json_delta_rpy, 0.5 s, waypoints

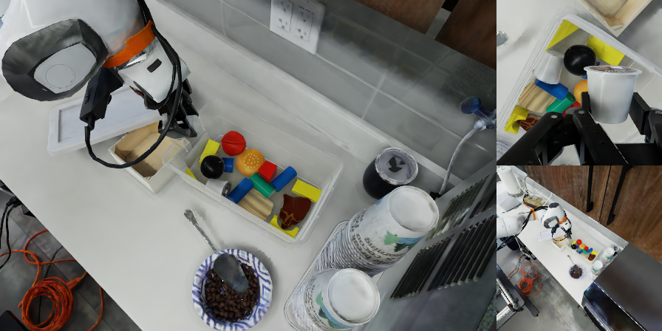R 788 -213 178, 18 -18 -97, 78 63 3, 42. Camera 577 -527 707, 35 29 -89, 63 -78 0

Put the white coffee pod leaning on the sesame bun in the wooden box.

{"arm": {"position": {"x": -67.7, "y": 91.8, "z": -64.7}, "rotation": {"roll": 10.2, "pitch": 10.9, "yaw": -8.4}, "grip": 0.02}}
